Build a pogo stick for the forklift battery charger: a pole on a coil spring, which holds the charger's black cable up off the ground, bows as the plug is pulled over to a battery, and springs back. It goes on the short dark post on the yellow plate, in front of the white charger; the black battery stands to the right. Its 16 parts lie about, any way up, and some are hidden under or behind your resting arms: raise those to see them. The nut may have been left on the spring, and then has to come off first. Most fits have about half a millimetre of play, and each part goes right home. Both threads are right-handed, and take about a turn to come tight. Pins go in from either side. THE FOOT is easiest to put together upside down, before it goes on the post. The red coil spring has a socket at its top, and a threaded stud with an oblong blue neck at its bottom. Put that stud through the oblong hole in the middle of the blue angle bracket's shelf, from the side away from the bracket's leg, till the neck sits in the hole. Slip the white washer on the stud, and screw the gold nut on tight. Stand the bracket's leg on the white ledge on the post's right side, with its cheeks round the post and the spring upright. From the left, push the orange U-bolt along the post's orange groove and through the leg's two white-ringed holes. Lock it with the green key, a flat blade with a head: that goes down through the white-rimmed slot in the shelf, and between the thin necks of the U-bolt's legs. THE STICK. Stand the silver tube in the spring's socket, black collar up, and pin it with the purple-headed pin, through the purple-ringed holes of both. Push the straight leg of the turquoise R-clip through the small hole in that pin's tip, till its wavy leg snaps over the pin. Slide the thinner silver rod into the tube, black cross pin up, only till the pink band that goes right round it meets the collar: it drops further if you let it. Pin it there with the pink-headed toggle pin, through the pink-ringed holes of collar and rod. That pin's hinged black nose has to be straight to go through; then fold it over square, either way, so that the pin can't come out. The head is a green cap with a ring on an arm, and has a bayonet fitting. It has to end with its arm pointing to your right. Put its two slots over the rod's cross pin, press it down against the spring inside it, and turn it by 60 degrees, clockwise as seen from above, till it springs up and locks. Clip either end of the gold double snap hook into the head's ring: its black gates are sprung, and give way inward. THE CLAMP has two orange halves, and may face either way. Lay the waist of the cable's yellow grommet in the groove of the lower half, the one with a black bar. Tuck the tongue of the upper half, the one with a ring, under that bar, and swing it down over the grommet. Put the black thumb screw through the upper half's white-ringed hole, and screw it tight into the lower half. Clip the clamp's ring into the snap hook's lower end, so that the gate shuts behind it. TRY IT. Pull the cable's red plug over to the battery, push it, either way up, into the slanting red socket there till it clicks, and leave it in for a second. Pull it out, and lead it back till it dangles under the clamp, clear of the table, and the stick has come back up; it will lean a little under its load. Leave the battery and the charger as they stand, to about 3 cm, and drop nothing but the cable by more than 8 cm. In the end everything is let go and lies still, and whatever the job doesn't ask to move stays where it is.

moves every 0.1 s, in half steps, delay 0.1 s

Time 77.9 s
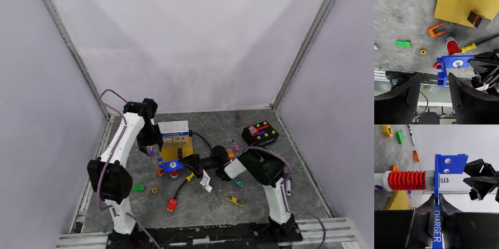C549 R489692354403500476501400497006 L460673359502600509595495531053

L501496504
L503496503
L503498503
L501498504
L501498502
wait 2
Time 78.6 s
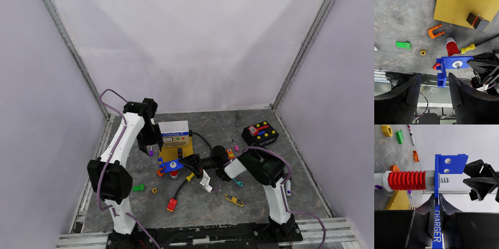C549 R489692354403500476501400497006 L460673360502599510595495531053

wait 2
L482508501
L464516506
L449528504
L441538498
L445544489496500499500
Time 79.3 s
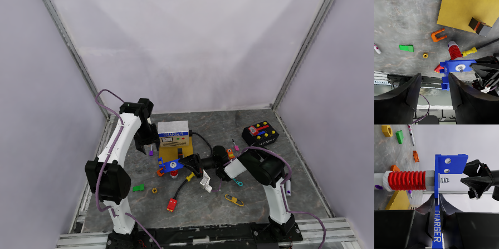C549 R489692354403500476501400497006 L455674361502599512595495532053

L450542485
L457542479495500497495
L459544472495496497500
L467546466494494495495
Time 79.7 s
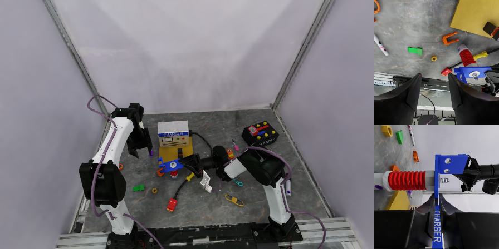C549 R489692354403500476501400497006 L447679359500599510594496534052

L472550460493490496500
L481550456493490496500
L487550454493488496500
L494552452493488496500
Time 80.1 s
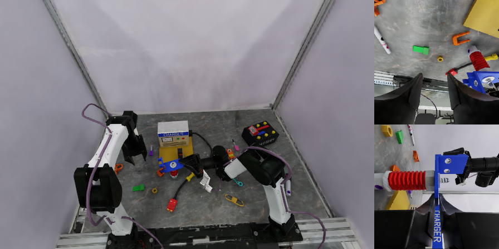C549 R489692354403500476501400497006 L441686353500600507592497539048

L501552452494486495500
L508554454494484495500
L514556454494482495500
L521558457493480496495
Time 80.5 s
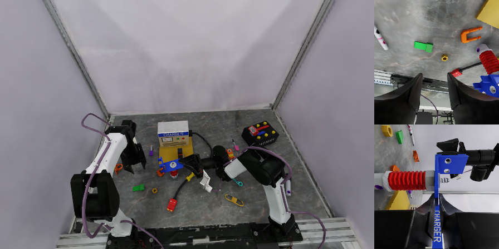C549 R489692354403500476501400497006 L440692346500600505591498542048

L528558459493480496495
L533558461493482498500
L538558464493484498500
L542558465493484498500
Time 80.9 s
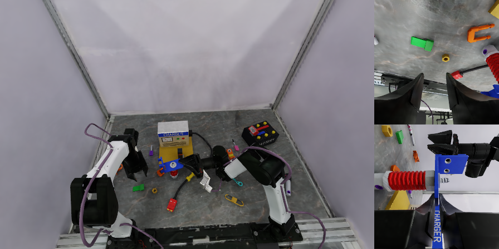C549 R489692354403500476501400497006 L442699340500600503588498548044

L541558467493482498500
L530544475494486500500
L529540477496486499500
L527538480496486499500
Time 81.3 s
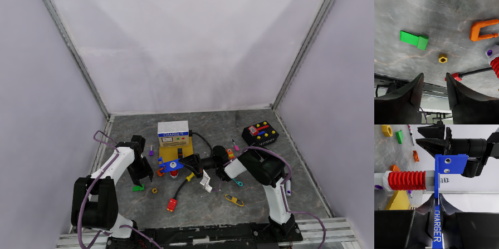C549 R489692354403500476501400497006 L448706336500600502585499552044

L526540476494488500500
L521534477492490500500
L517530480492490500500
L515530481492490500500
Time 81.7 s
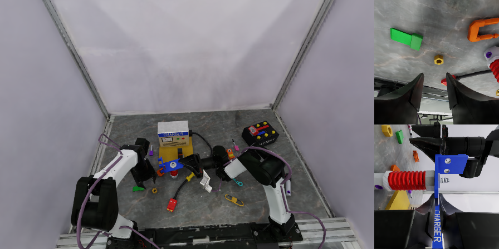C549 R489692354403500476501400497006 L452709335501600503584498555044

L516532477490492501500
L515534473490492501500
L515534473488492501500
L515536473488492501500
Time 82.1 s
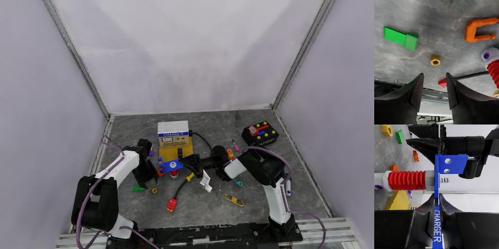C549 R489692354403500476501400497006 L453710336501600504583497556044

L512532476488494501500
L507530475488494501500
L503528474486494502500
L500526473486494502500
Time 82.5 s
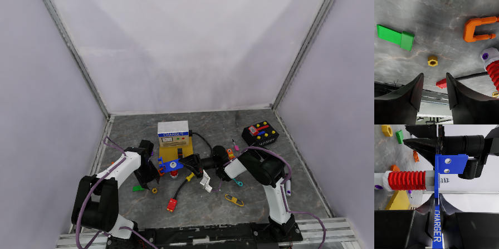C549 R489692354403500476501400497006 L455712335501600504582497557044

L500526473486496502500
L500526473486496502500
L501522475488498501500
L500512485492498502500
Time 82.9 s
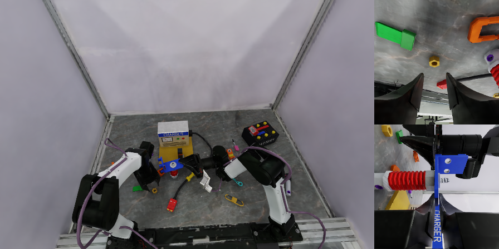C549 R489692354403500476501400497006 L455714333500600501581499558044

L500504494
hold
hold
hold
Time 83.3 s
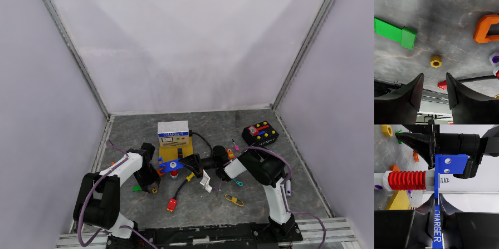C549 R489692354403500476501400497006 L456715332500600499581501559044

L500512500
L502522499
L502522501
L503524503
L502520508
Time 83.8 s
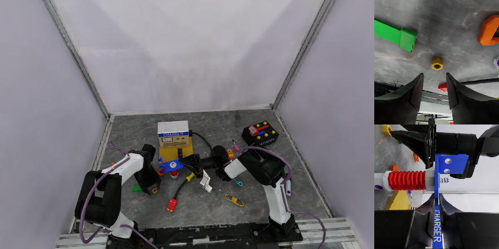C549 R489692354403500476501400497006 L456717331499600497581502559044

L502520508
L502516506
L502514508
L502516506
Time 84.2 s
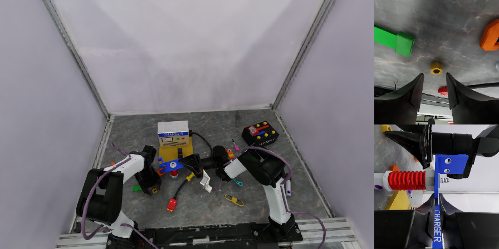C549 R489692354403500476501400497006 L456720331500600497581502559044

L502518506
L501516504
L502508506
L502504506
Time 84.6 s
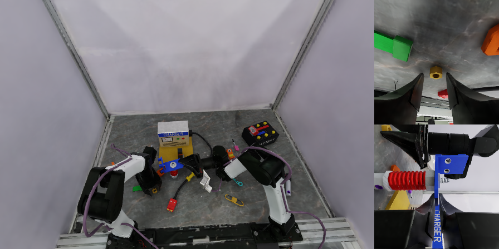C549 R489692354403500476501400497006 L456723331500600497581502559044

L501502504
hold
hold
hold
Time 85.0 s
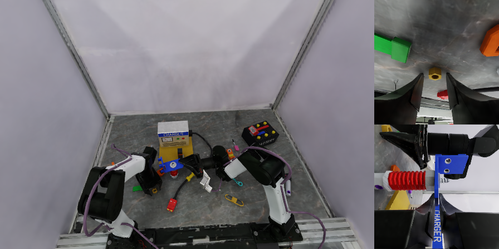C549 R489692354403500476501400497006 L456723332500600498581502559044

hold
hold
hold
hold
L500498500499500498460
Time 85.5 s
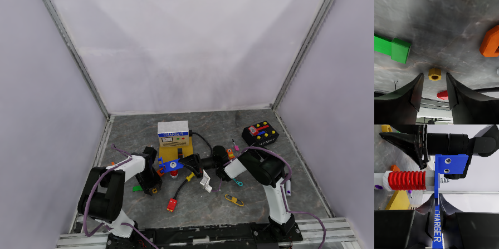C549 R489692354403500476501400497006 L456723332499600498581501559044

L500498500499500498460
L500498500499500498470
L500498500499500498479
L500498500499500498479
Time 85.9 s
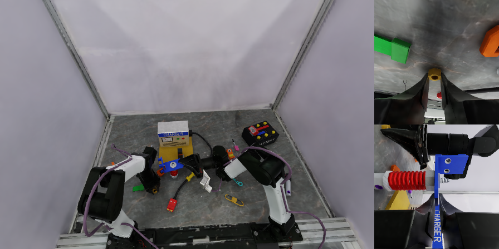C549 R489692354403500476501400497006 L456723332500600498581501559022

L500498500499500498479
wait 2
L489456497
L477416492
L454380486
L440356486506504498490
L453350474504512501490
